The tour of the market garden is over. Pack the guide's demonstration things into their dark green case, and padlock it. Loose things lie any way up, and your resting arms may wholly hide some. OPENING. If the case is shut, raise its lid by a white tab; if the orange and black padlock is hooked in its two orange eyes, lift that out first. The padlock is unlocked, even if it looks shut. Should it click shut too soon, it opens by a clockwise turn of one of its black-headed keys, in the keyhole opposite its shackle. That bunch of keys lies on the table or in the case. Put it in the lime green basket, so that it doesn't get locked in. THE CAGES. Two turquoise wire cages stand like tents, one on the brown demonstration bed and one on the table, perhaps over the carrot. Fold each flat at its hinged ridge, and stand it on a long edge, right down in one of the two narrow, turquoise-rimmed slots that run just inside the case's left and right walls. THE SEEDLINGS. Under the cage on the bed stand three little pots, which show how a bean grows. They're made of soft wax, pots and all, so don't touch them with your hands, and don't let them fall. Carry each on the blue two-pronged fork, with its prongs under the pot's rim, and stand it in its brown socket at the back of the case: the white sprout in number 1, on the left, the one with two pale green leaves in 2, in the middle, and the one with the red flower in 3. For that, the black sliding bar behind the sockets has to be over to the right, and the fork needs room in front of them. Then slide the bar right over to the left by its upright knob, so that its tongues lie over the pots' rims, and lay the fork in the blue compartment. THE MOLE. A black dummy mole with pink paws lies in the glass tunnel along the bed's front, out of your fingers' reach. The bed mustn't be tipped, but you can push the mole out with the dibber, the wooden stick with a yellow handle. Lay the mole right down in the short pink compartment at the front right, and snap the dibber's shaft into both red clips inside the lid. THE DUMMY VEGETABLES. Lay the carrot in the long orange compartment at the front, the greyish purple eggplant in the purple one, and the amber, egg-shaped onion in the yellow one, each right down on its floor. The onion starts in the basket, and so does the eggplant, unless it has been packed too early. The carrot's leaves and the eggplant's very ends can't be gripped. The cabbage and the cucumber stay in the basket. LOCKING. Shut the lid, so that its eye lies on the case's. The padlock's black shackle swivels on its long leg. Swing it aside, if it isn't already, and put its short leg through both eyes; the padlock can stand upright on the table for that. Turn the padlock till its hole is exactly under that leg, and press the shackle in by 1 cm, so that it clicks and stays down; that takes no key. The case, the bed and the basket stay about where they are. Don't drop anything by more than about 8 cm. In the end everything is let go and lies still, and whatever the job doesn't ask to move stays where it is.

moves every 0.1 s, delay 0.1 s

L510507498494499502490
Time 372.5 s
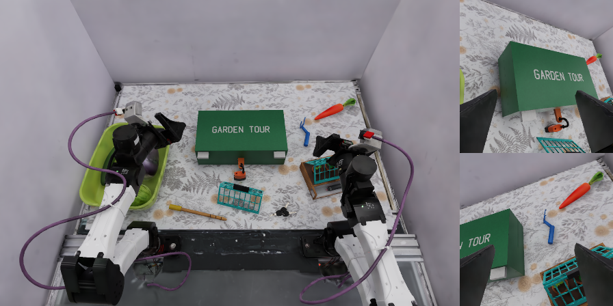C559 R576682367507510599594533491093 L449679381533520592582445483094

L521514496489498505490
L532522495483497507481
L534521495480495509487
L519512499485492507491
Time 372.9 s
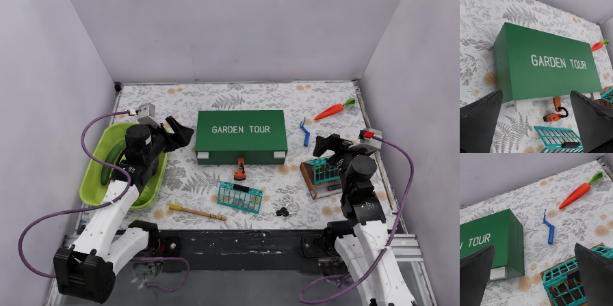C559 R576682367507510599594533491093 L458685379535533588584448486077

L516513499485490507488
L517516498484490507489
L516511499487491506491
L522513497485492506486
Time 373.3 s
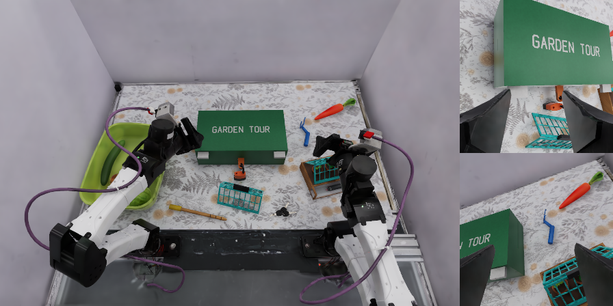C559 R576682367507510599594533491093 L467691377528550582589454497062

L521514497484491507487
L518509498487492506491
L522513496485493507488
L522516494483492508489
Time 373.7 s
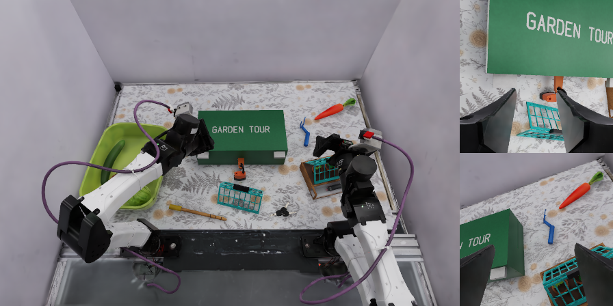C559 R576682367507510599594533491093 L475697376522564573592462506047

L520511496487493506491
L524514494485493507493
L522518492483492508493
L519511494486493507495
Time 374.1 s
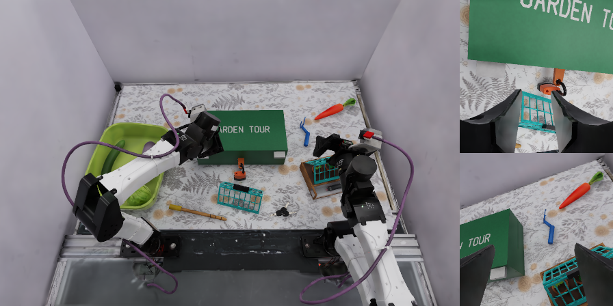C559 R576682367507510599594533491093 L482702374516575564594469513036

L523515493485493508500
L522518489483493509500
L519512492486494508500
L519515491486494508500
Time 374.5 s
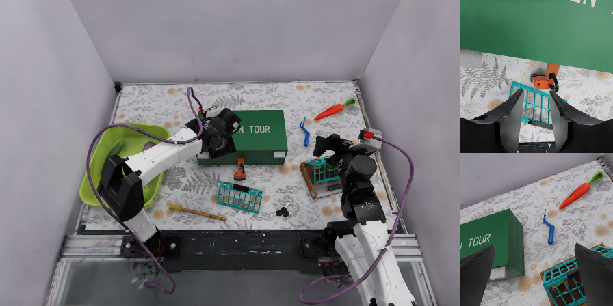C559 R576682367507510599594533491093 L491707373508585552595478521031

L514514488485494508500
L516511489486495507500
L515509489488496506500
L510509487488497506500
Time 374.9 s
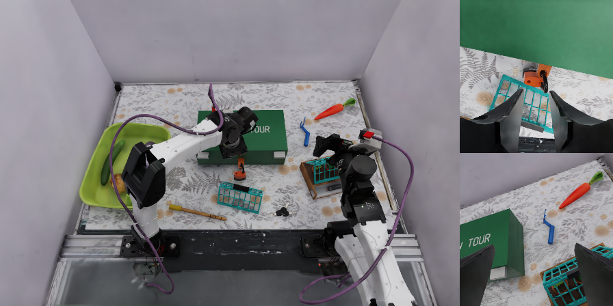C559 R576682367507510599594533491093 L499713373500592540596489526031

L507506487490497505500
L507504489491498504500
L506504489492498504500
L506504490492498504500
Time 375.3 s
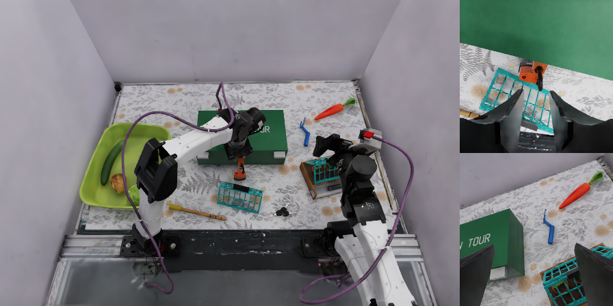C559 R576682367507510599594533491093 L502716371496594533596494529031

L506504490492498504500
L506504490493498504500
L504503490493498504500
L502501491495499503500
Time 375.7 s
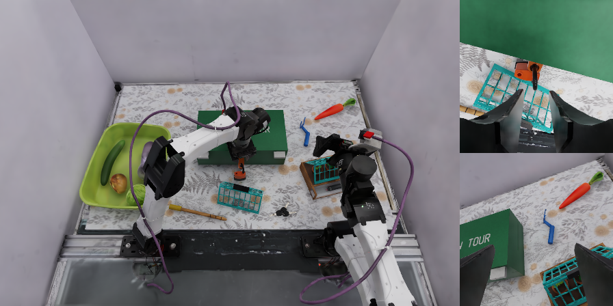C559 R576682367507510599594533491093 L505717371494596528595498530031

L500499492496499503500
L498498492497499502500
L498498493498499502500
L499498494
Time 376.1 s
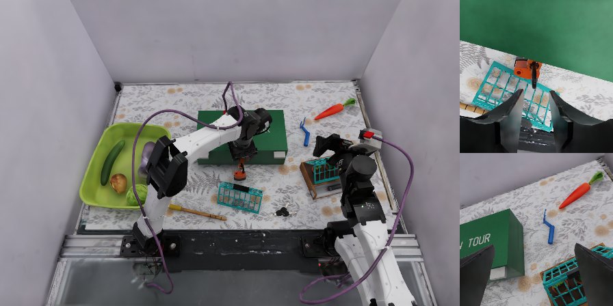C559 R576682367507510599594533491093 L505718370492596526595499530031

L499498495
L500499497
L499501498
L499502499
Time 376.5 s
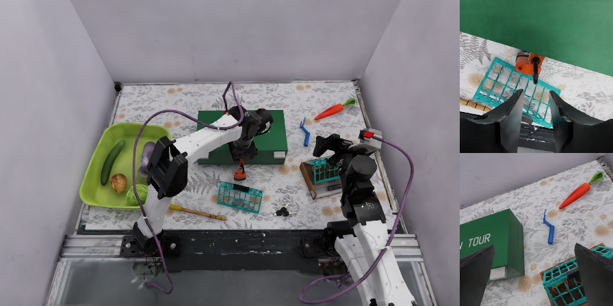C559 R576682367507510599594533491093 L505717369491596525595501531031

hold
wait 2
L500507501
L501513501
L501518501
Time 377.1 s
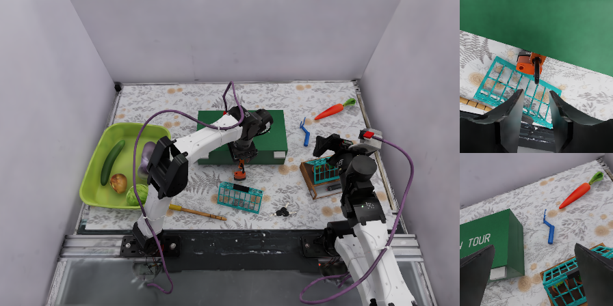C559 R576682367507510599594533491093 L505717368491596525595501531031

L500517500
L501516501
L502514501500501499500
L502514501
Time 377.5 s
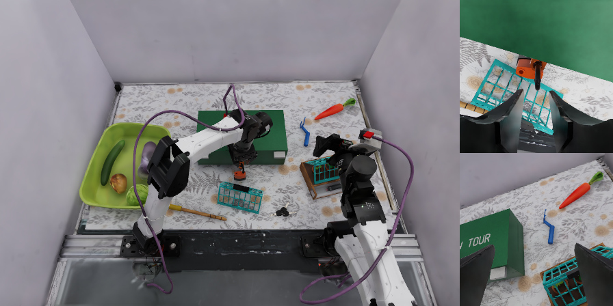C559 R576682367507510599594533491093 L505721368490597524595502531031

L501516501
L500516501
L500515501
L500512501
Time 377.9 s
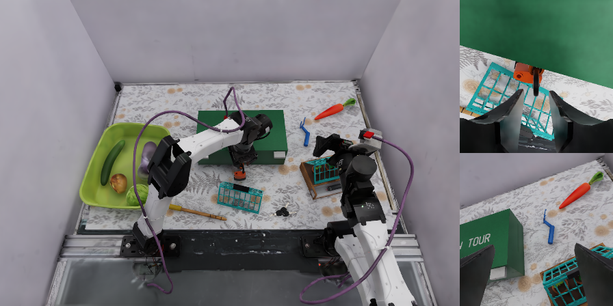C559 R576682367507510599594533491093 L505724368491597524595501531031

L500508501
L500507501
L499506500
L499506500
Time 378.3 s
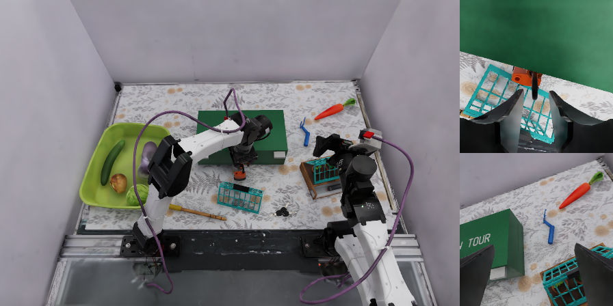C559 R576682367507510599594533491093 L506725369491597525595501531031

L499505499
L499503500
hold
hold
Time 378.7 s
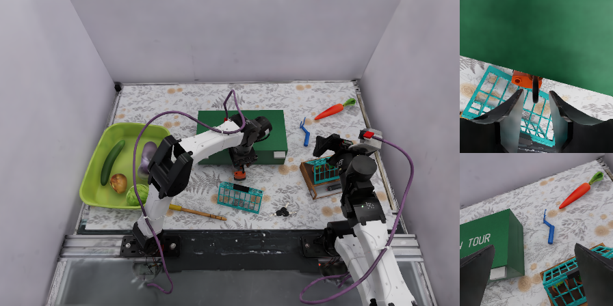C559 R576682367507510599594533491093 L505726368491597524595501531031

hold
hold
hold
L499499500501501499469
L499499500501500499469
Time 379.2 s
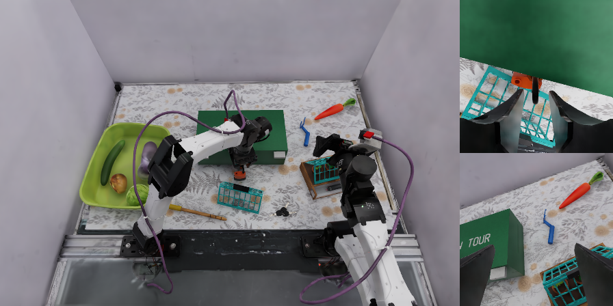C559 R576682367507510599594533491093 L505727368491597524595501530026

L500498500501500499480
L500495500501500499494
L500495500501500499494
L500495501501500499494
L500495501
L500495501
L501495500
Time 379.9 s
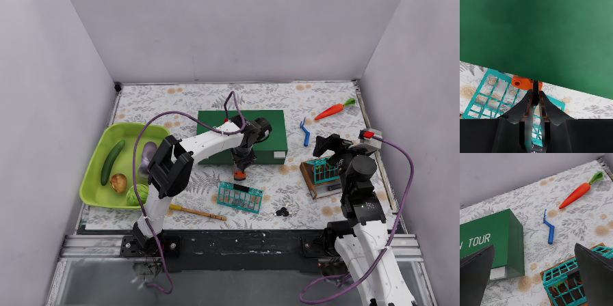C559 R576682367507510599594533491093 L505727368491597524595501530006

L501496500
L501498500
L500498501
L500498501
L500498501
L501498500
L501498500
L501498501
L500498501
L500498501
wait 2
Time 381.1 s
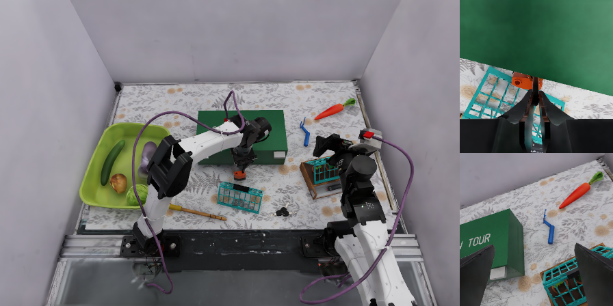C559 R576682367507510599594533491093 L505727368492597525596500529007

L500498500
L500496500
L500495500
L500494500
L500488500
L500481500
L500474501
L501469501
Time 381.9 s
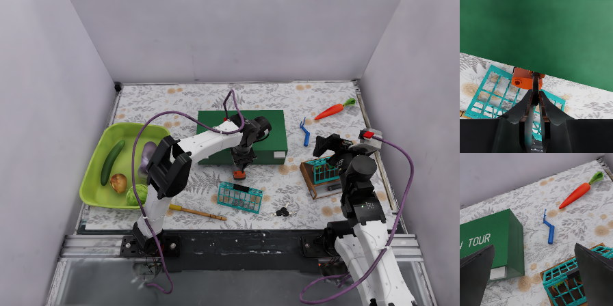C559 R576682367507510599594533491093 L505725368492597525596501529007

L500476500
L498485498
L497492498
L498493499
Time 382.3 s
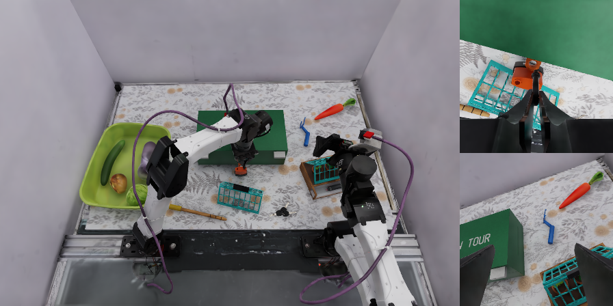C559 R576682367507510599594533491093 L506719369493596526596499529007

L498493499
L498493499
L498493499
L498493499
L498493498
L498494498
L500503500
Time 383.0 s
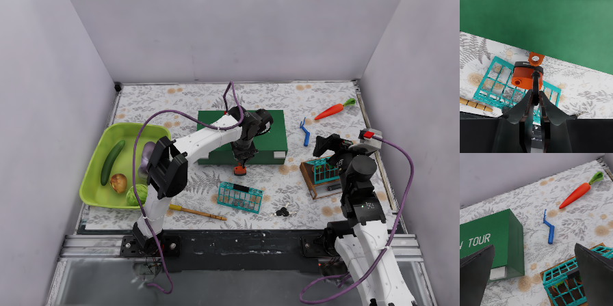C559 R576682367507510599594533491093 L505716368492597525596500529007

L500509501
L501510502
L501509502
L502508501
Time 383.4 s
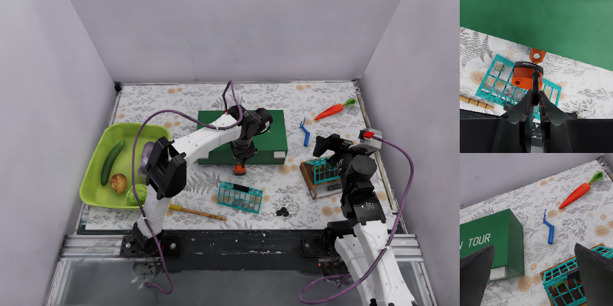C559 R576682367507510599594533491093 L505716368492597525596500529007

L503506502
L502504502
L501503502
L500503501
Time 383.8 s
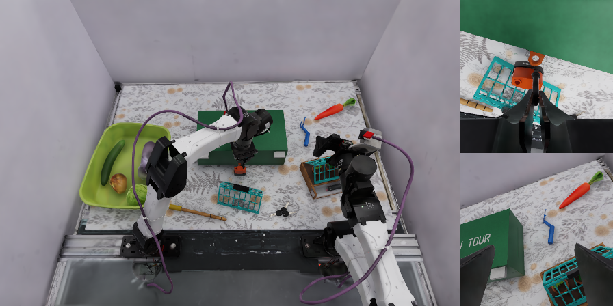C559 R576682367507510599594533491093 L505717368493596525596500529007

L500502500
L499502499
L499502499
R490510494496499498460 L492499497
R481520487491497496460 L485495495
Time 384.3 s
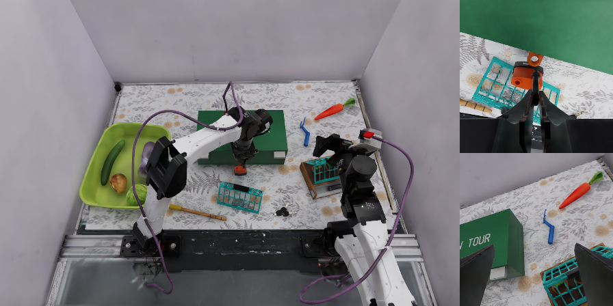C559 R576682367507510599594532490088 L506717368493596525596499529007

R481520486491498496460 L484494495
R483525484490499495460 L476487496500499499494
R487528485489503494463 L468483498502498498494
R485531485489503494478 L461484497501497498494
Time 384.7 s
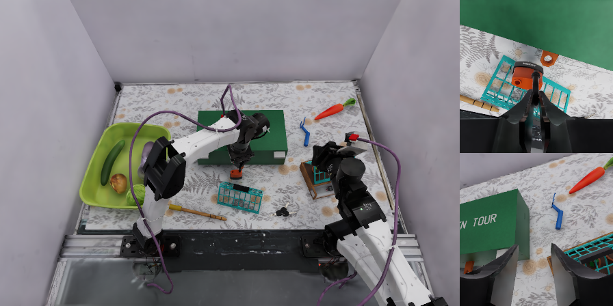C559 R568687363499518598596528496027 L501719366490597523595503530007

R482535489489502493500 L456488497501497499494
R486539495490505492500 L457492498501497499494
R486541500492505491500 L456496498500497499494
R484538504494505492500 L455498498500496499494
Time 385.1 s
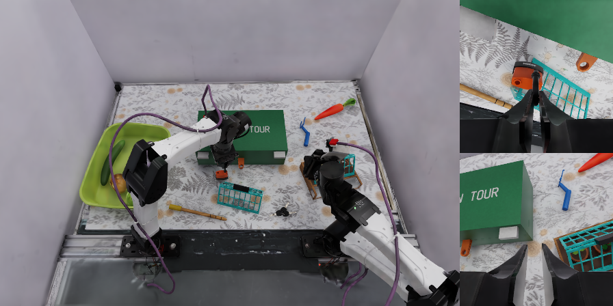C559 R559697360496529596598520498015 L487717364488597522594504535007

R483532509498504494500 L455497499500496498494
R481524513502504496500 L455497498500497498494
R478523515503503497500 L458497498500498498494
R474522516504502498500 L461498497500498499494
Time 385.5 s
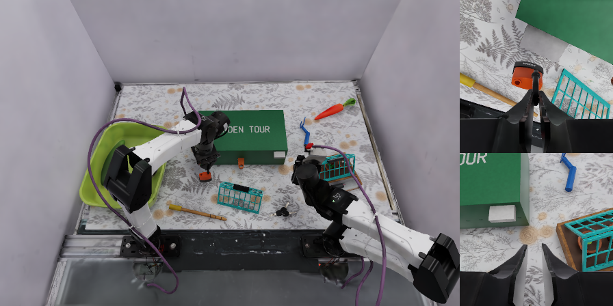C559 R553710361499538592600509498015 L473718364485597520591505541007

R474519516504501499500 L465499497
R474517516504501499500 L478499498
R476513515505501500500 L488498499
R478509514506501501500 L498497501500502498494
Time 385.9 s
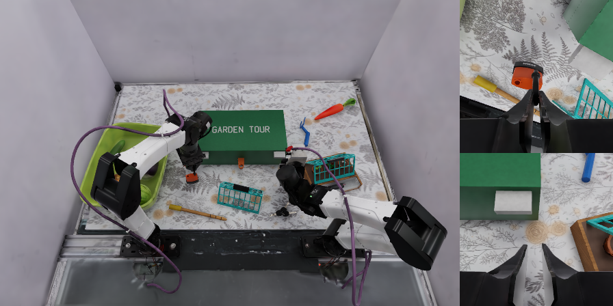C559 R545724364501543590600498500015 L461718363484597519589506544007

R485499511506502502500 L499498500
R490490509507502504500 L497498500
R495484507507502504500 L494504500
R496485506506502504500 L493508499500500498494
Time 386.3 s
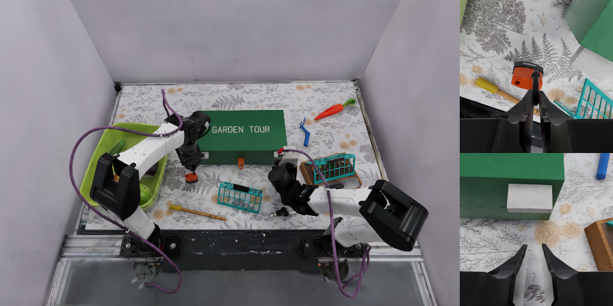C559 R541728366500542591600497501015 L460719363484597519590506544007

R498488504504502502500 L493510499
R499489503504502501500 L496507500
R499490503503502501500 L500505502
R498491503503501502500 L501502503
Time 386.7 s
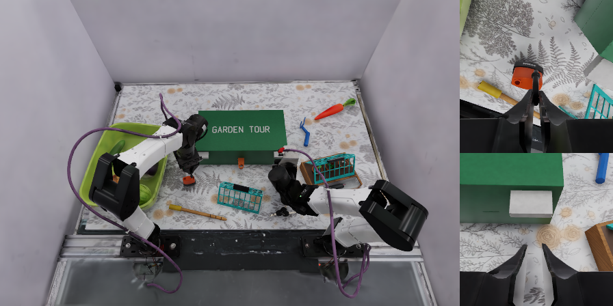C559 R541727367501540591600498500015 L458723362484597518589507544007

R498492503502501502500 L501500502
R498494502 L501499501
R498496501 L501499501
L500502500
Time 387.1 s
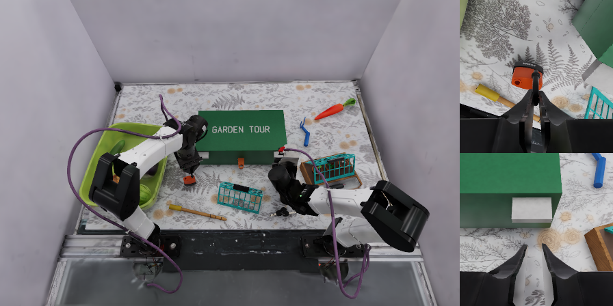C559 R540725368501538592600500499015 L458724363484597519590506544007

L500504500
R501502499 L500507500
R501502499 L500505500
R501502499 L501502501
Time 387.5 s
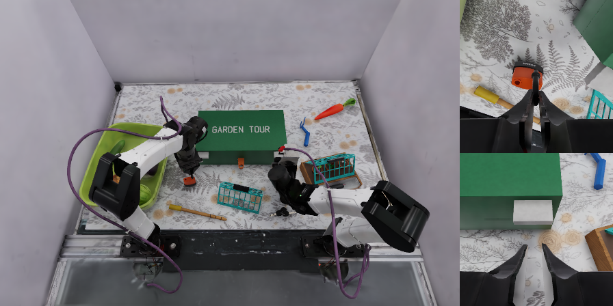C559 R540724368501538593600500499015 L458725362485597519590506544007

R501502499
R501503499
R501503499
R500502499
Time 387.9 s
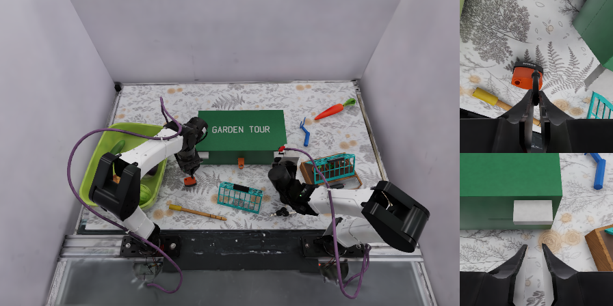C559 R540724368501538593600500499015 L458726363485597519590505544007

R500502499
R500502499
hold
hold
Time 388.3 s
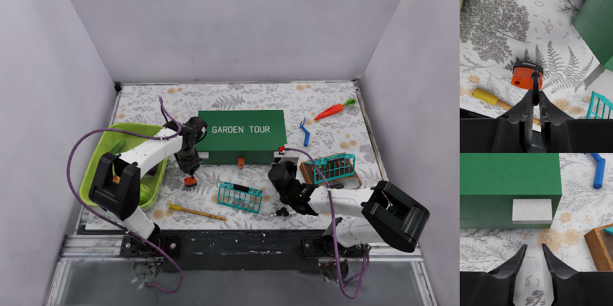C559 R540724368501538592600499499015 L458726362486597519590505544007

hold
L500501500
L500503500
L500503500
L499502500
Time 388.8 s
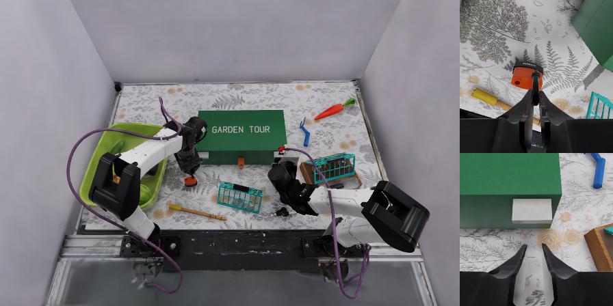C559 R540724368501538592600499499015 L458726363486597519590504543007

L499501500500499501524
L499501500500499501524
L500501500500499501522
hold
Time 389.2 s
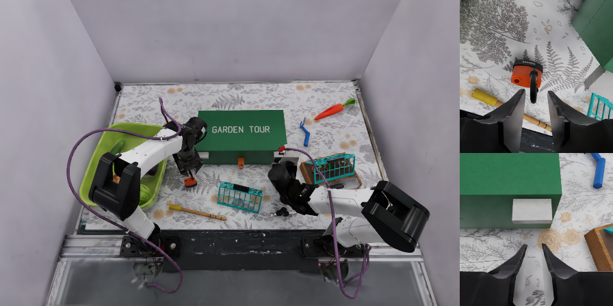C559 R540724368501538592600500499015 L458726363486597519590504544029

hold
hold
hold
hold
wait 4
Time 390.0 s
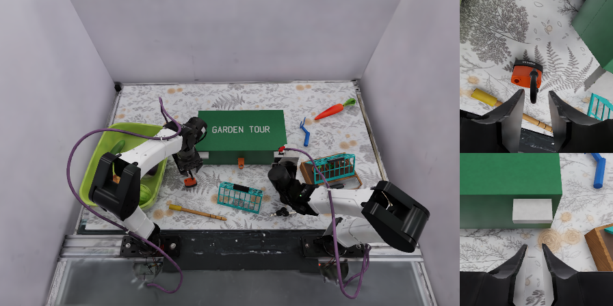C559 R540724368501538592600500499015 L458726363486597519590504544030

hold
R500499512 L499486499
R499497524 L499472499
R498496526 L499470499
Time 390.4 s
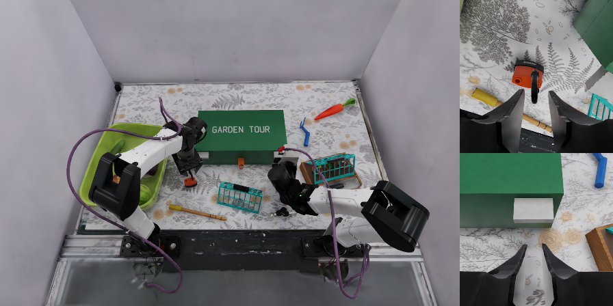C559 R540725368501539592600499499015 L458725363485597519589505545030

R498492524 L500475500
R496491515503499501500 L499478491500507499506
R498492511503499501500 L500475485500513499506
R500487511503500500500 L503471482501521498513
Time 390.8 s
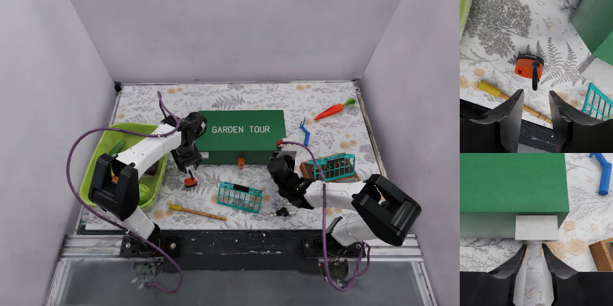C559 R539725373501540592600500500015 L458720362485597518590506544033

R501482511503500500500 L506470479502528497510
R501467515505500500500 L508473478501531497516
R502457516507500500500 L509477477500532497510
R502454517508501502500 L507484480499526498506
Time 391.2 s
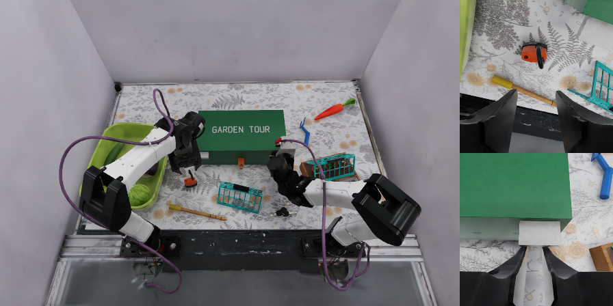C559 R539724374500541591600498501015 L458712358490597524597504525050

R502443524512502503500 L507485480498526498507
R502437529514503504500 L507485479498527498507
R502440529514503504500 L507487481498523497505
R502434535516504506500 L508484480499525497500
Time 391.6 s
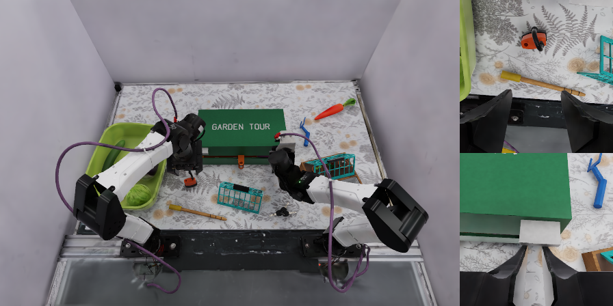C559 R539718375499542591600494504015 L459709353495597525600504504059

R502429540518504507500 L508483479499526496500
R501437537517504507500 L507486483499522497500
R501446531515504506500 L507488487499518497500
R502449532514503505500 L507488487500518497500
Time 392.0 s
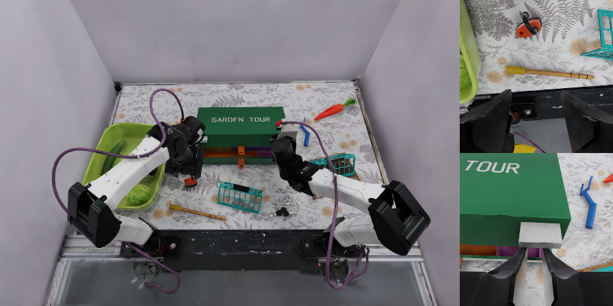C559 R539707382499536593600496502015 L460705349500597525599503486060

R501447537514502505500 L508486485500521496500
R501450536514502505500 L509485486500519495500
R501450540512502504500 L507487490500515495500
R501452542510501503500 L507491494500510496500
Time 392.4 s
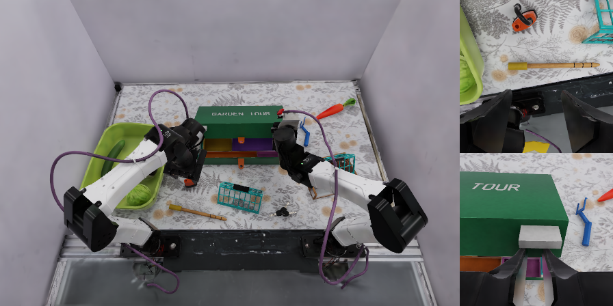C559 R539698388500530595600497501015 L460703346504597525596503474060

R501457538508501503500 L507493496500508497500
R502462541506500503500 L507494497500506497500
R502469541503500501500 L507494497500506496500
R502474536 L506494498500505496500
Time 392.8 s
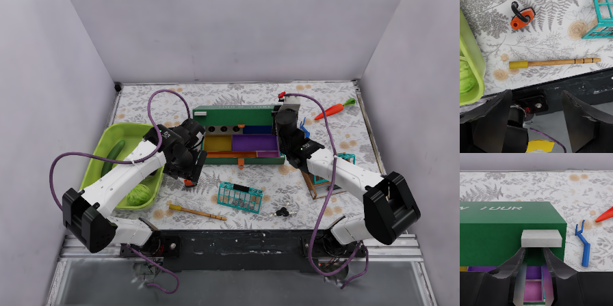C559 R539689397501526597600499499015 L460703345504597524595503470060

R502477539 L505495499500503497500
R503480540500499500500 L503497499
R503483535
R504486539
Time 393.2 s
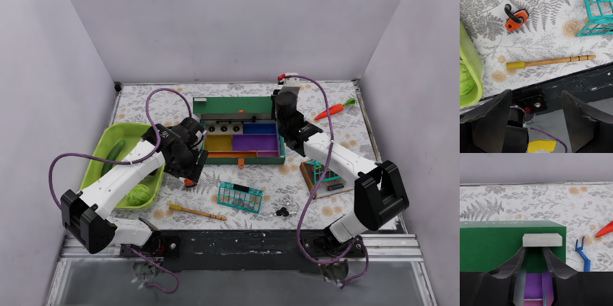C559 R538683408502526597600500498015 L461701345508597524594500466060

R504488541500498499500
R504490536
R504493540499499499500
R504495541
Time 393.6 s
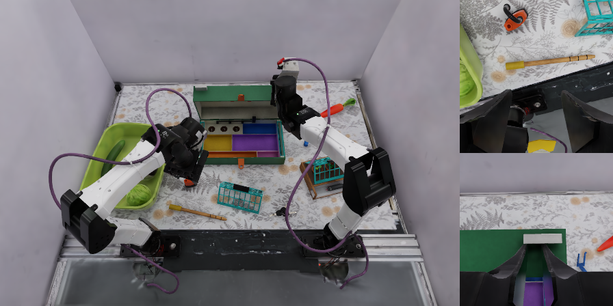C559 R538679421501527596600501498015 L462701345509597524594500466060

R504496536
R504500540499499499500
R504502541
R504503536498499499500
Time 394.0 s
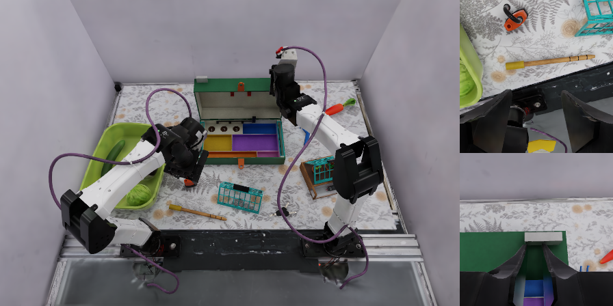C559 R538679431502529596600501498015 L462701345509597524594500466060

R505506536
R505508532
R505508531499499499500
R506507525
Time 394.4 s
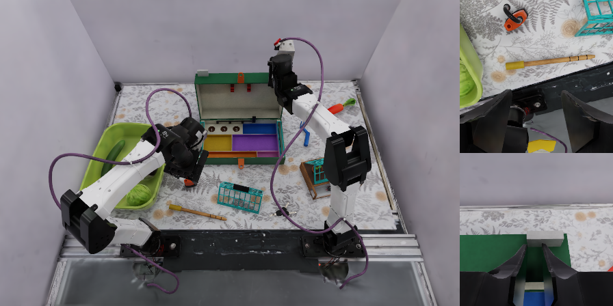C559 R538681442501531595600501498015 L462701345509597524594500466060

R507507521
R507506517499499499500
R507507517
R508507516
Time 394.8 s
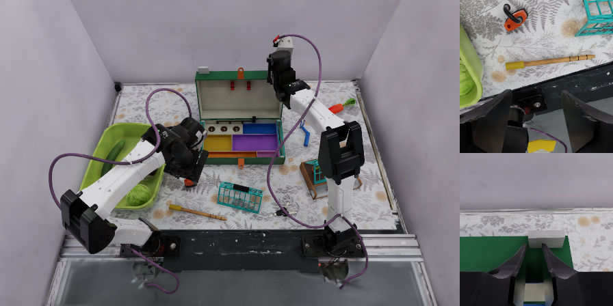C559 R537683447501531595600502499015 L462701345509597524594500466060

R508506514
R508506513499500498500
R508506513
R508506513
